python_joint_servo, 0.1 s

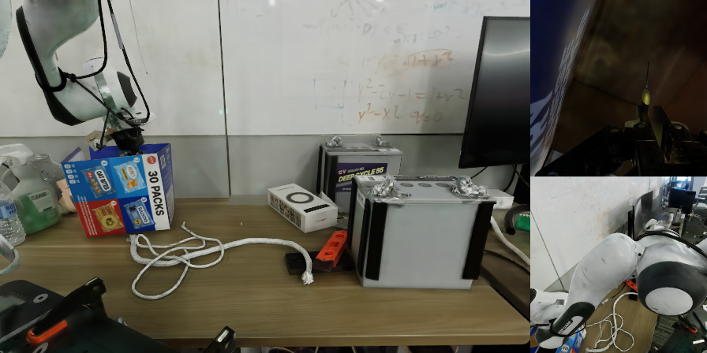R joints 39 48 0 -89 -18 139 81, 572 432 133, 17 -10 -98, 48 88 -1, 12. Camera 11 -261 424, 84 43 -33, 45 -89 -2
arm.servo_j([0.681, 0.836, 0.008, -1.546, -0.311, 2.426, 1.409])
arm.gripper.move(0.012)

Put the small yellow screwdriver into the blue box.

arm.servo_j([0.679, 0.777, 0.006, -1.607, -0.332, 2.450, 1.382])
arm.gripper.move(0.000)
